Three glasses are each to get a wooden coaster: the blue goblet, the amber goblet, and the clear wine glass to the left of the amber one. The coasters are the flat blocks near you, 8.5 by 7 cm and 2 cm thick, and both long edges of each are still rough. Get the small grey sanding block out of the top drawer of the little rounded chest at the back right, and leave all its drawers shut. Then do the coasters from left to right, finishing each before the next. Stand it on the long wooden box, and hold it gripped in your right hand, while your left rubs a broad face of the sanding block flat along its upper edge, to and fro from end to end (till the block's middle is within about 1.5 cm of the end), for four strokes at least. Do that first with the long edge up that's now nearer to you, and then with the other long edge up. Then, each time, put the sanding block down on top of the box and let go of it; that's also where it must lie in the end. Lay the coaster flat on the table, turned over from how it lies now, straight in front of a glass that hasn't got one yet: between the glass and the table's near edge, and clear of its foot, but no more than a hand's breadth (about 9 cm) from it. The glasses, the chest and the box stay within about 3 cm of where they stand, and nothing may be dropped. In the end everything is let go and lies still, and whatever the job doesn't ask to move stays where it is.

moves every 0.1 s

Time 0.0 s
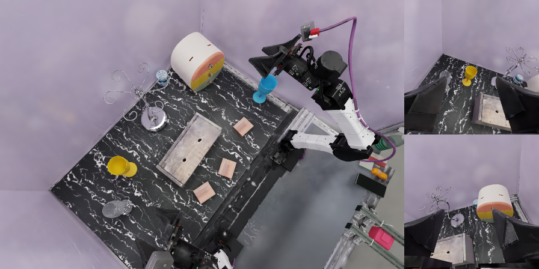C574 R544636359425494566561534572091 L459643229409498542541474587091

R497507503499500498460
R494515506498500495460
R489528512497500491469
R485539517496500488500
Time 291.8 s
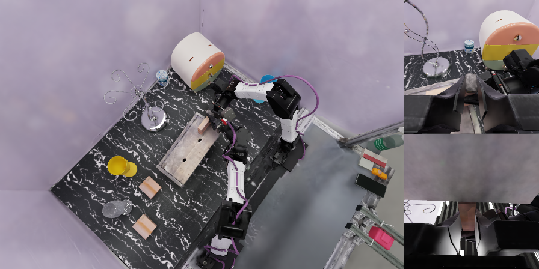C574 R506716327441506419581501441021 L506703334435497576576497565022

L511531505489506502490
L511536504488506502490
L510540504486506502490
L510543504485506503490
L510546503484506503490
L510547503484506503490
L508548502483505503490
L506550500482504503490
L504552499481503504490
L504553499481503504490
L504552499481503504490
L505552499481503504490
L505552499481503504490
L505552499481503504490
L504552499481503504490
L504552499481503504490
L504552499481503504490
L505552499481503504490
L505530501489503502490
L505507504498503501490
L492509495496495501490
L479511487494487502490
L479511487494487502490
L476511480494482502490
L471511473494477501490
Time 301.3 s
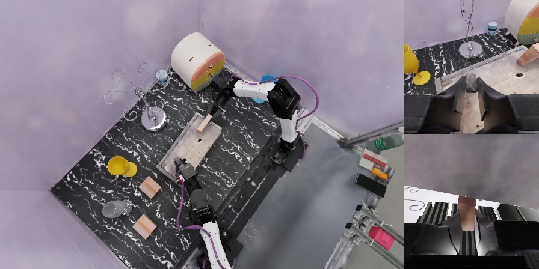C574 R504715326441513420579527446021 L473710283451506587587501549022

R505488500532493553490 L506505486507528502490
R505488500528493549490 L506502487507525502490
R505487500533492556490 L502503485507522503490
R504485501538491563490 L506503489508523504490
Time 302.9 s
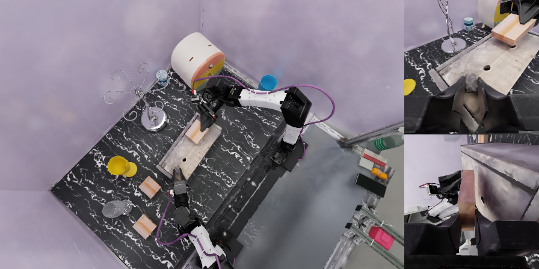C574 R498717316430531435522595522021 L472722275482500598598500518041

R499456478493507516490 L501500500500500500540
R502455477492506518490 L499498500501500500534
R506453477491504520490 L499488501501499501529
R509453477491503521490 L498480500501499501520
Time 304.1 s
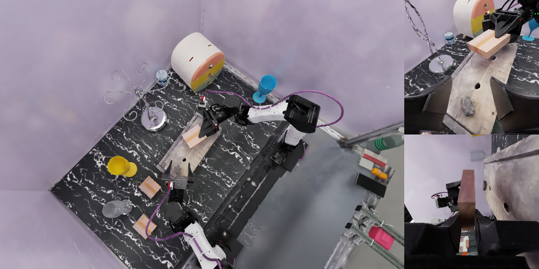C574 R495711307413508452511599498021 L477709282512497599599510488070

R518471486503490512490 L513484515503527516500
R518472486503490511490 L513482515504527517500
R517474487503491510490 L513483514505527517500
R515482488502491508490 L512487513503526516500
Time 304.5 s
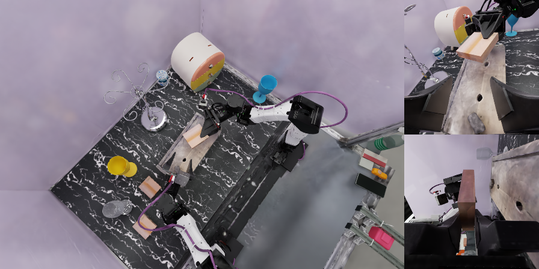C574 R497705306413504451504600500021 L480704286535496594591524467070

R511492491501492504490 L510493510501522512500
R507502494500494500490 L509496507500517509500
R503506497500496498490 L507499503511510525500
R501507500 L504502501523505542500
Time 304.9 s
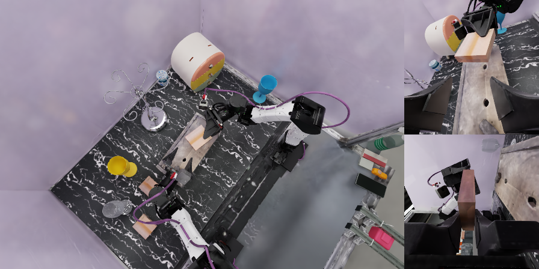C574 R500702304417500445499600502021 L482702289552498585578542454070

R499506501 L502502501534502557500
R498506502 L502503500540501565500
R497506503 L502497500545500571500
R497506503 L501491501548500574500
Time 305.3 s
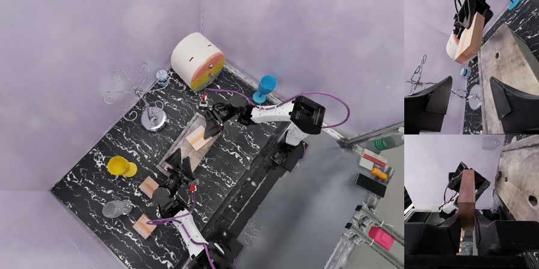C574 R500702303417500444499600502021 L482705289554500584539589475070

R497506503 L504489504536500556500
R497505502 L506491508524499536500
R498503501 L511496516512499519500
L512501521505498509500
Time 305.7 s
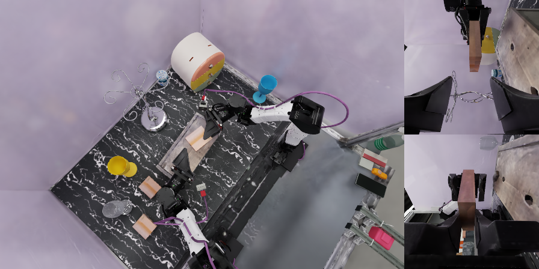C574 R500703303417501444501600501021 L485701291557499582502600500070

L508503521501497504500
L504502521500496502500
R499499501 L499499519500495501500
R499499501 L499498519500496500500
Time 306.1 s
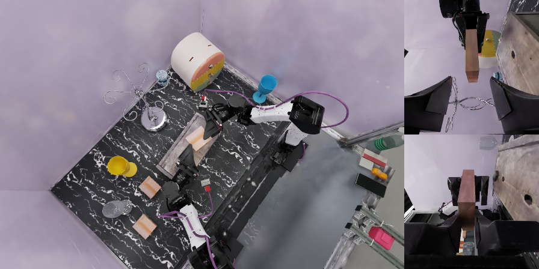C574 R500704304417501444501600501021 L489703295557499582500600501070

R499498501 L499498517499496500500
L499497516500496500500
L497496513500496500500
L498498513499496500500
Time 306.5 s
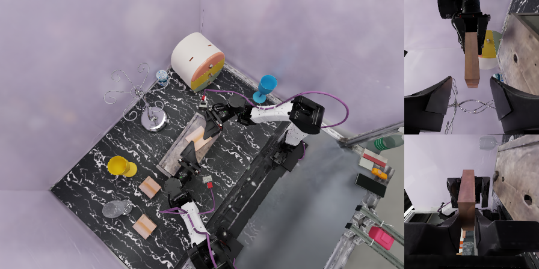C574 R500704304417501444501600501021 L491703298557499582500600501070

L498498513499497500500
L498497514499497500500
L497498512499497500500
L496500509499497500500
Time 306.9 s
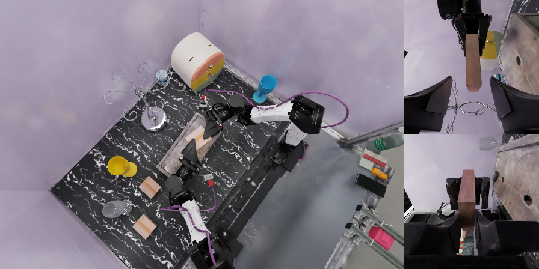C574 R500704304417501444501600501021 L492702300557499582500600502070

L495500507499497500500
L495499506499497500500
L495499506499497500500
L495499506499497500500
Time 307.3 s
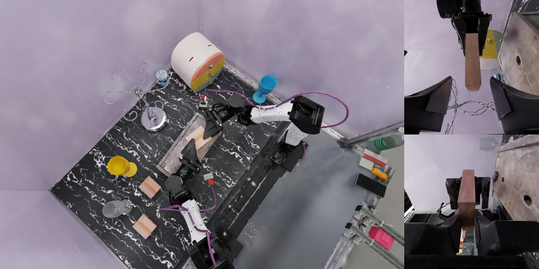C574 R500704304417501444501600501021 L491702300556499583500600502070

L496499505
L497501504
L499502502
L499502501
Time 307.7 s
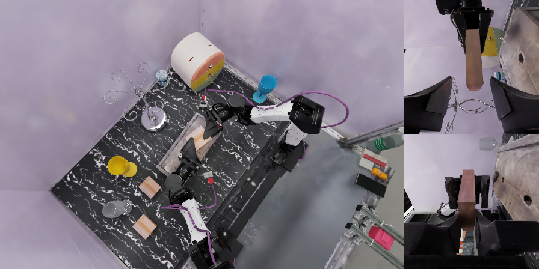C574 R500704304417501444501600501021 L491702302554499584500600501070

hold
hold
hold
hold
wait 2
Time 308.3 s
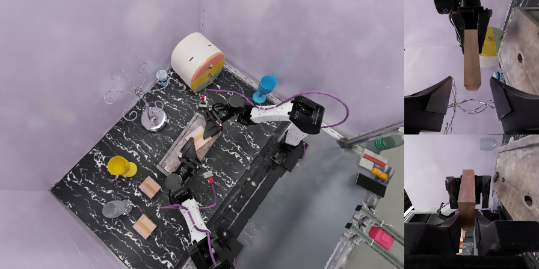C574 R500703304417501444501600501021 L490702302554500584500600500070

L501499499500500500460
L501499500500500500460
L500499500500500500460
L501499500500500500467
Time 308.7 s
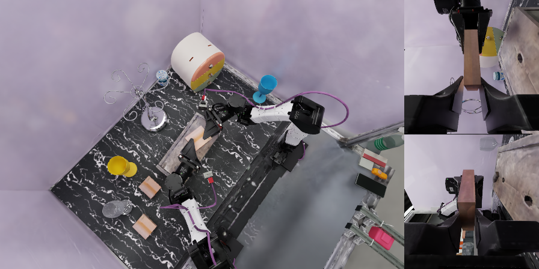C574 R500703304417501444500600501021 L490703302554500584500600500024

L501499499500500500472
L501498499501500500480
L501498499501500500480
L501498499501500500480
R501501500500500500540 L501498499
R501501500500500500540 L501498499
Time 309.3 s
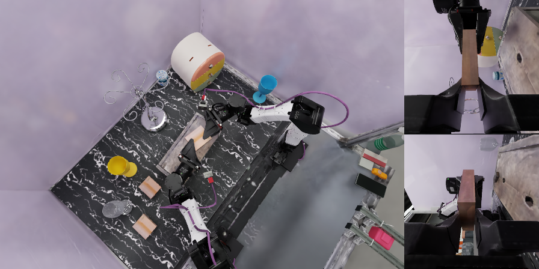C574 R500703304417501444500600501022 L490703302554500584500600500021

R501501500500500500540 L501498499
R501501500500500500532
R501502500500500500528
R501501500500500500520
